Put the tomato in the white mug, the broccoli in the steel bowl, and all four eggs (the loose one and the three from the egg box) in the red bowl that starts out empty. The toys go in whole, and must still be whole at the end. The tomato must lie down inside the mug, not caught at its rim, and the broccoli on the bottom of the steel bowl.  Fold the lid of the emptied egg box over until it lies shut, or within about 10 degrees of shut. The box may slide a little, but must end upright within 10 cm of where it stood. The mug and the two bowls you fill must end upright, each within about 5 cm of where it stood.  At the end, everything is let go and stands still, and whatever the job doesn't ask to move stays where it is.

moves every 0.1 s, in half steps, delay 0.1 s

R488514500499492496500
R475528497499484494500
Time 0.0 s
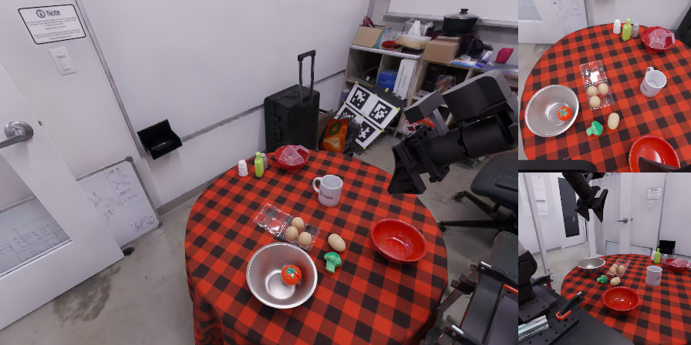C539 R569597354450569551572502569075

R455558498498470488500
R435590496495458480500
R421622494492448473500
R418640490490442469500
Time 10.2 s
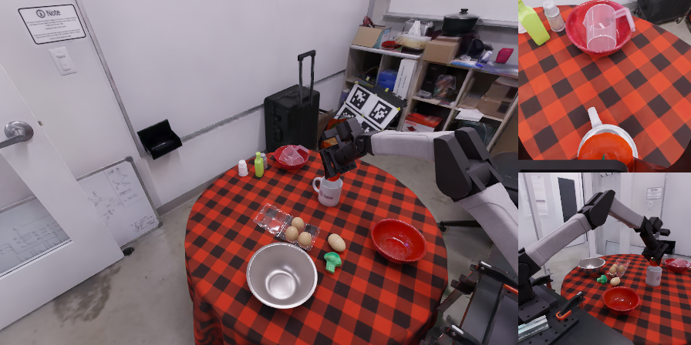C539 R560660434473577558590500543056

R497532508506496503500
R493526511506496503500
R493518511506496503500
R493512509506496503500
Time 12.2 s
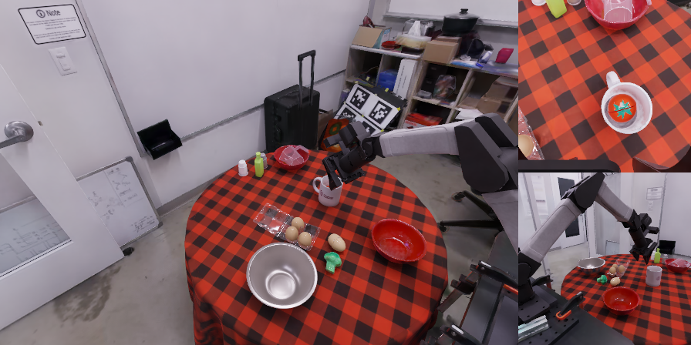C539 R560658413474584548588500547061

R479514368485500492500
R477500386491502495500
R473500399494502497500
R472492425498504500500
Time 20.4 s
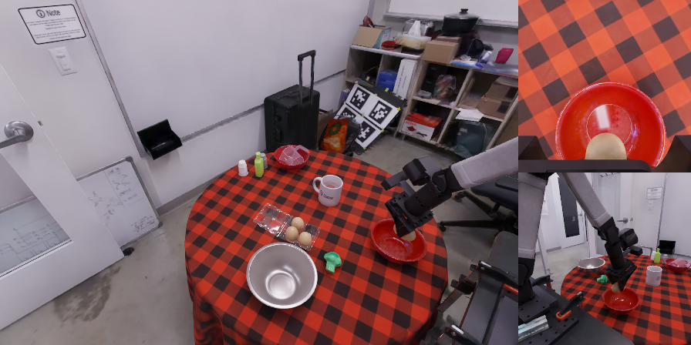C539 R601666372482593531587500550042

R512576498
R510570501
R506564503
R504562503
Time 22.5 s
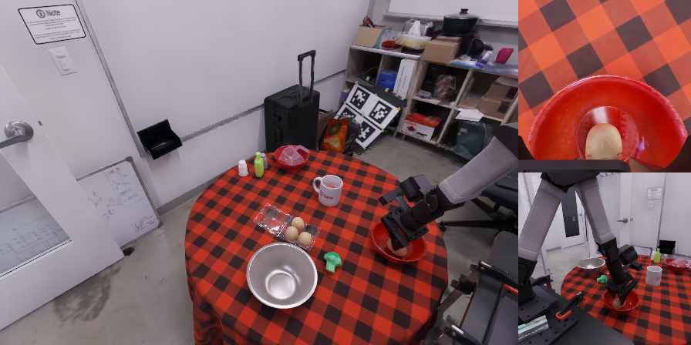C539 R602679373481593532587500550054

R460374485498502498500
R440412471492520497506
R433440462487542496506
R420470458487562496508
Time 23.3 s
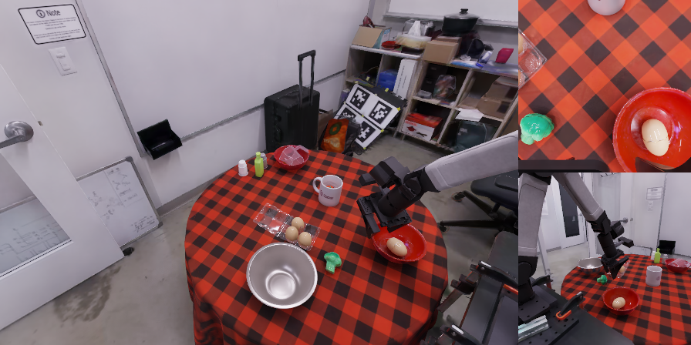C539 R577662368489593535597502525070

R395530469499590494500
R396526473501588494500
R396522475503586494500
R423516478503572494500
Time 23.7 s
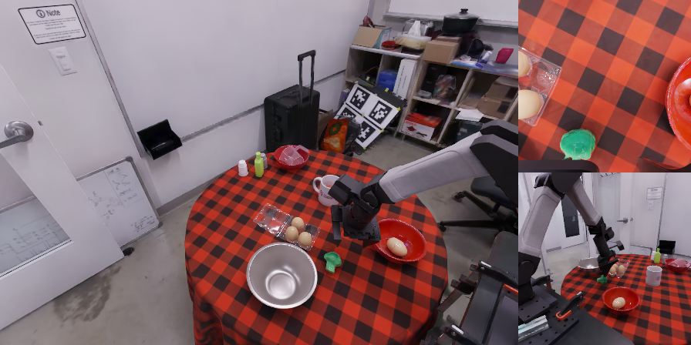C539 R556669363503594534599501489074

R451510480501560492500
R490502485501542490500
R509496491501528490500
R515492494501516490500
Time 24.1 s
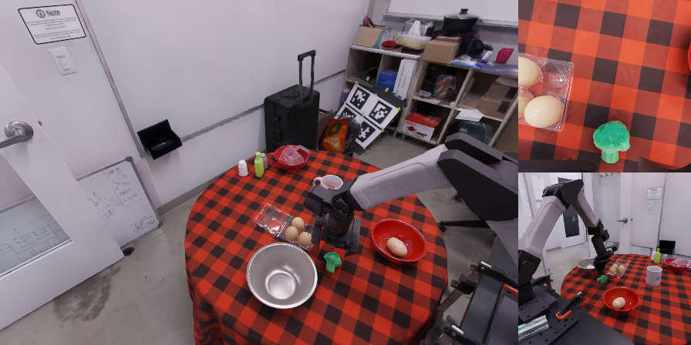C539 R545672361510594533594502465074

R512492496503510492500
R508492497503506492500
R506492499503506494500
R504492501503504494500
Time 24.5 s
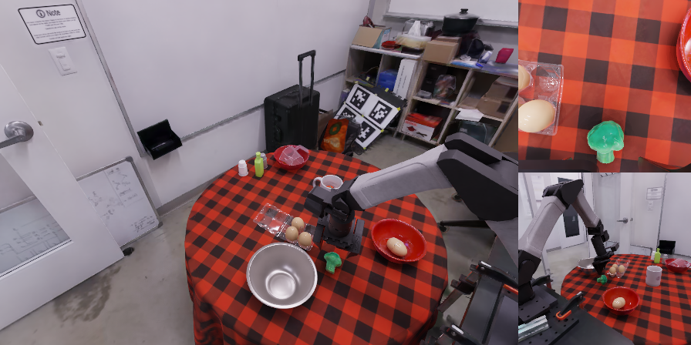C539 R547672361514594532592499461074

R502494500
hold
R499502494
R498502496
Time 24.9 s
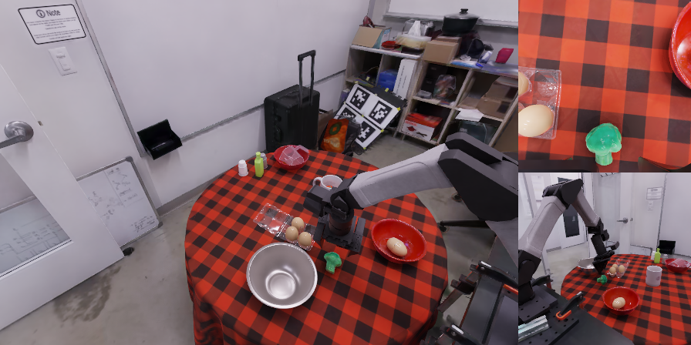C539 R548671361517593533591498459074

hold
hold
hold
hold
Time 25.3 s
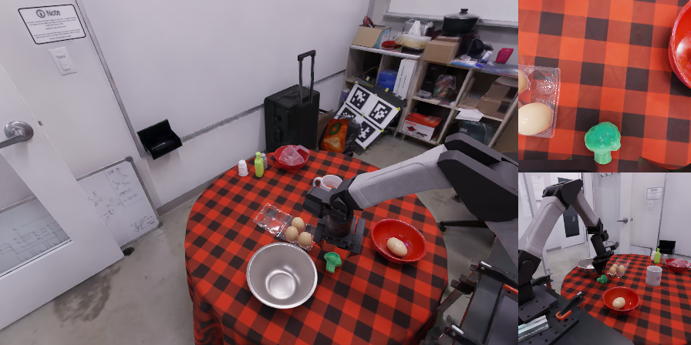C539 R548671361517593533591497459074

hold
R499520504
R501540508
R501554510
R498558514
R494548517503500506500
R495542521503500508500
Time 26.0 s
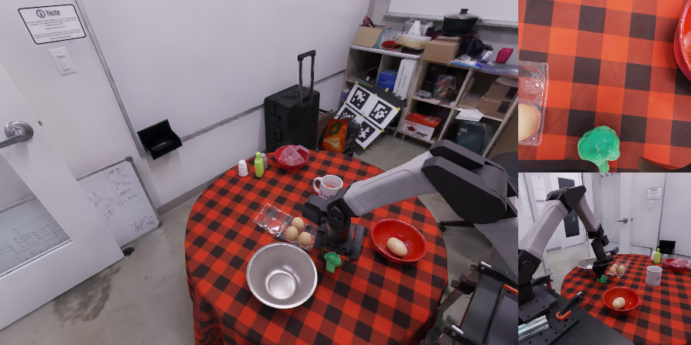C539 R549679360520593531591494459074

R495536521503500508500
R497534523503500508500
R499524520503500508500
R498514518503500506500
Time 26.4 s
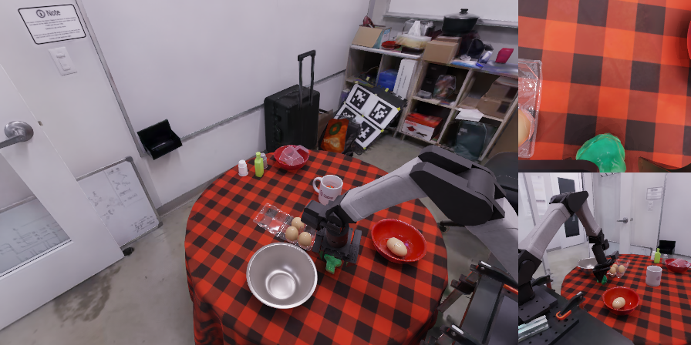C539 R548684361519593532591495459074

R498506516503500506495
R500504514503500506495
R500504512503500506495
R500504512501500504495
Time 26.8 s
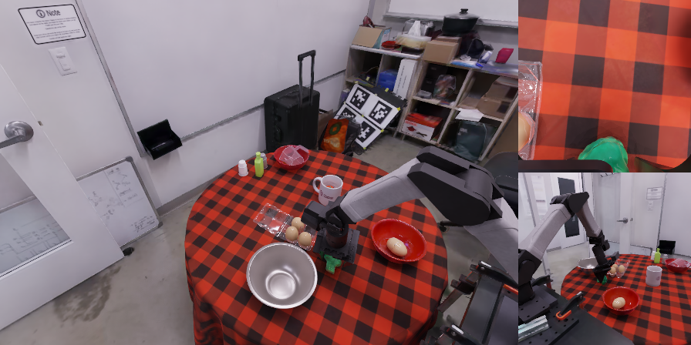C539 R548685362518593532591496459067

R503504508500500502495
R504504503498500502495
R504504498498498500495
R503504494498498500495
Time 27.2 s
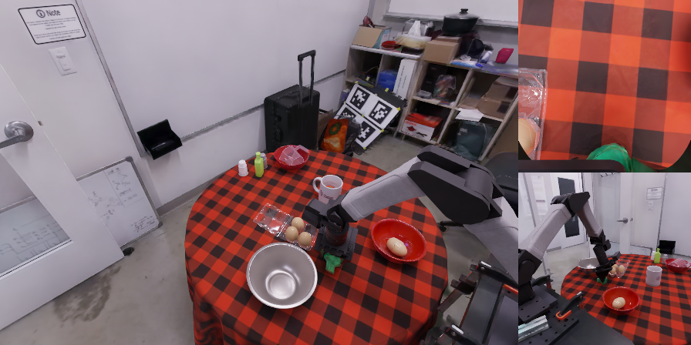C539 R548685364517593534591498459056

R503504492498500500495
R501502492498500500495
R501502494498500500495
R501502494498500500495
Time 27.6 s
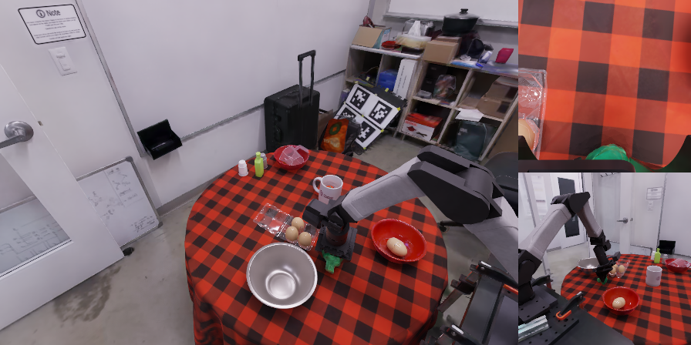C539 R548686364516593534591499459052

R501502494498500500495
R498468498500500502507
R494436501502500504500
R488404498
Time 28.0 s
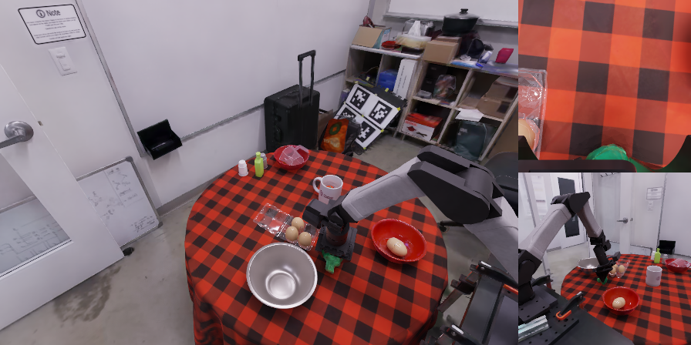C539 R548686364516593533591499459052

R481370494
R467364494502492504500
R457370493502488502500
R434386486502470504500
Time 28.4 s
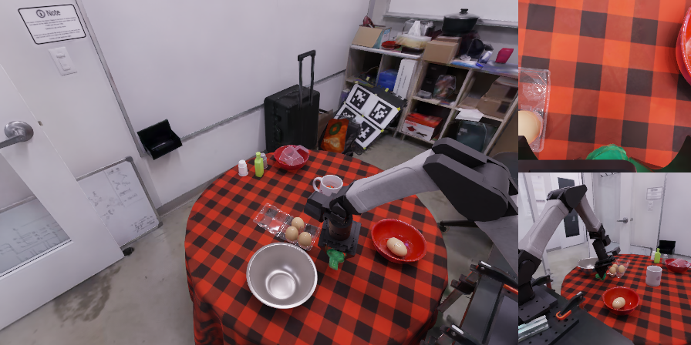C539 R548676362517593532592496460052

R426398475502454502500
R415412469502442502500
R403420468502436504500
R391438470504434503500
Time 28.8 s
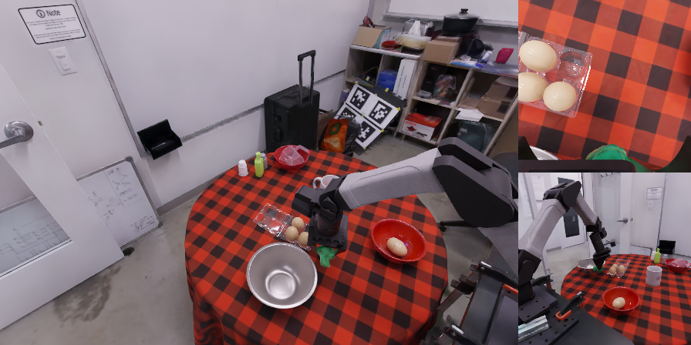C539 R538668359510594534598497480052

R391460468502432502500
R403494464501432496500
R420520458499432490500
R430530461499436490500
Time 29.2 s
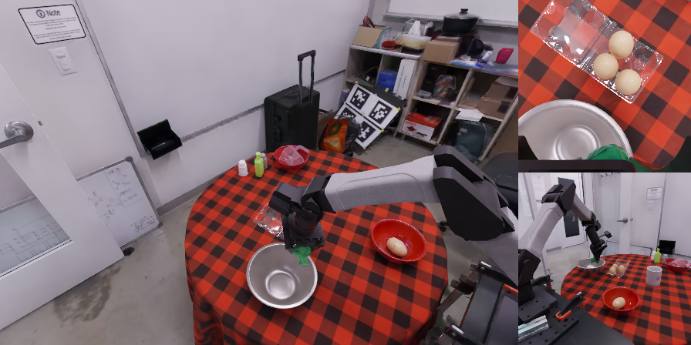C539 R519662355494593537599502513052

R429524465499440494500
R436510474500450498500
R445500481502460500500
R466492488502474500500
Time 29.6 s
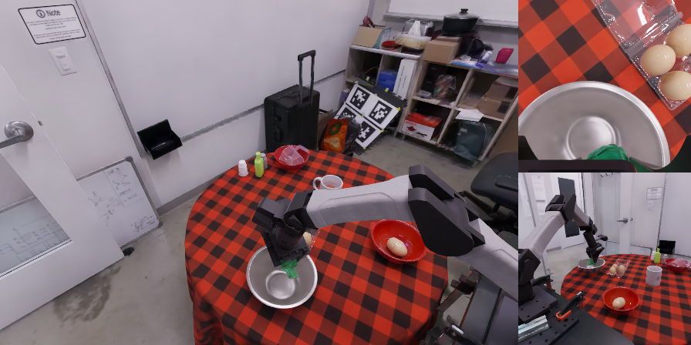C539 R510669350487594532592500539052

R481488492502486498500
R491488493502492498500
R491488495
R493488493
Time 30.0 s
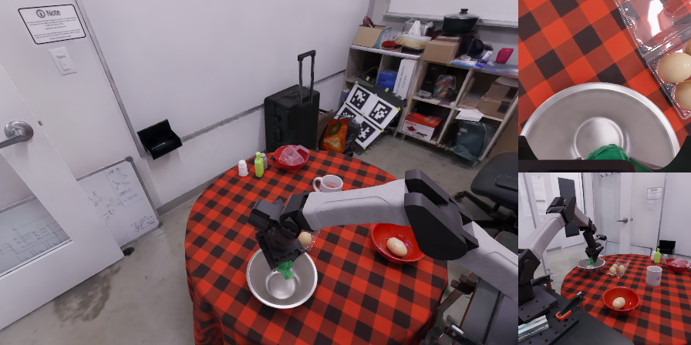C539 R507670349484594532589500546052

R493488493
R495490493
R497494494
hold
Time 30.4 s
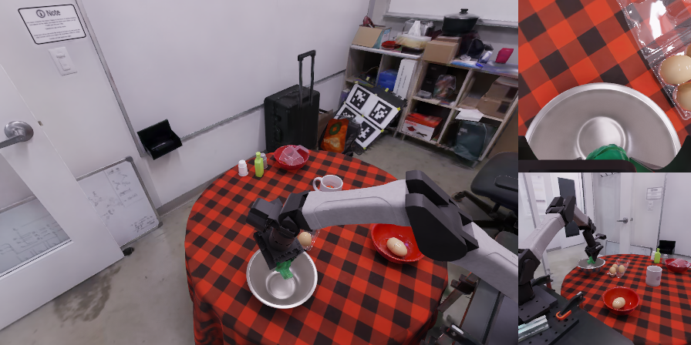C539 R506668349484593532588500547052

hold
R501500506
R501500506
R501500504
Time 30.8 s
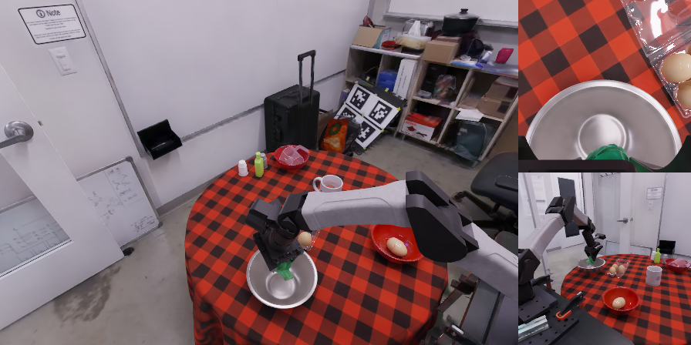C539 R506668348484594531588499548052

R502500504
R502500504
R502500504
R502500504
R502500504
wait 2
R500522500
R499542496
R497568494
R497590494
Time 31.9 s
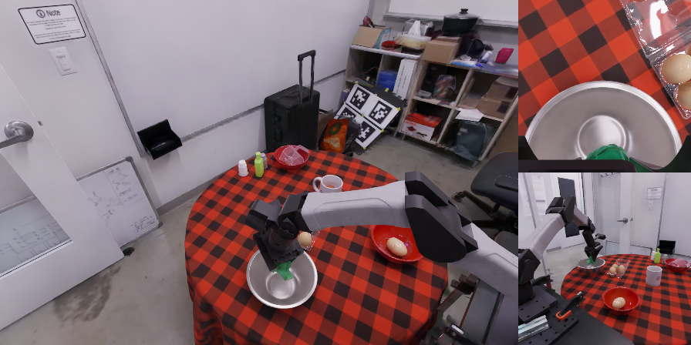C539 R506670348484593532588499547052

R497586494
R495572495
R487550496
R480538499503500508500
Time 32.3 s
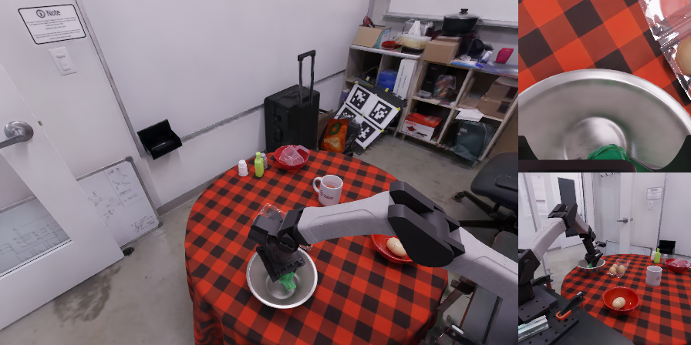C539 R509682347488594531588496547052

R482526498503500508500
R486520498503500506500
R487512496501500506514
R487508496501500506514
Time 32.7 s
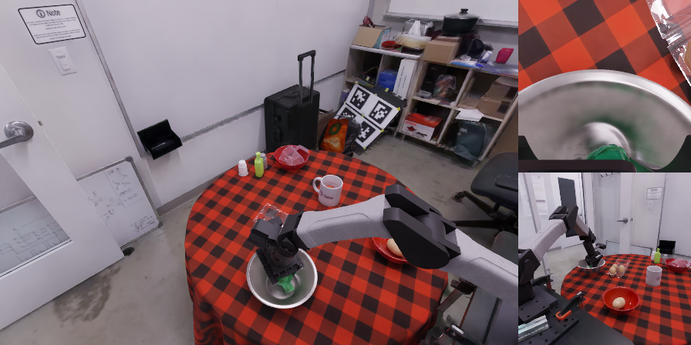C539 R508685348487594531588497547054

R487510496501500506508
R489510495
R493510493
R497508492
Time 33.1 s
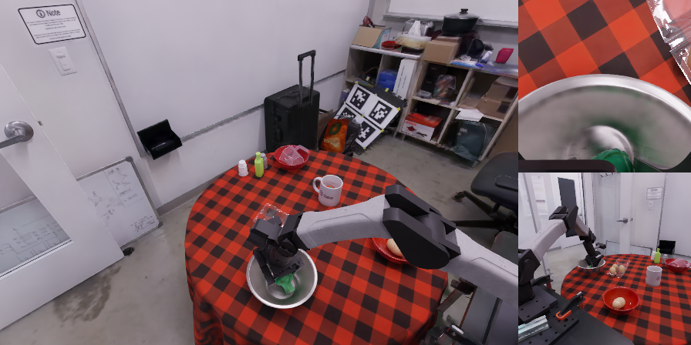C539 R506685348484593532588498547064

R501508494
R496468499500500502500
R488428504501502506500
R495394511
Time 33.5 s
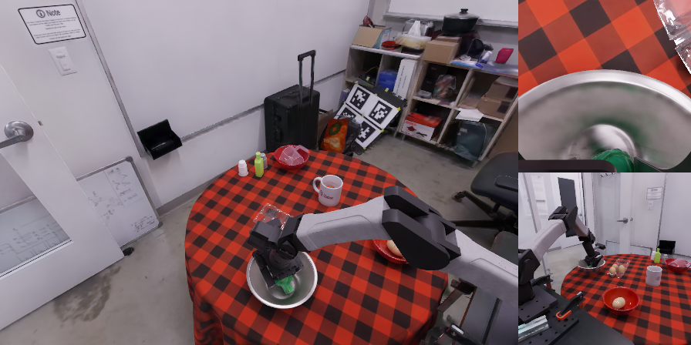C539 R506686347484593532588498548064

R500358518501504506500
R517328540503502508496
R530310563505502511500
R561330597507502511495
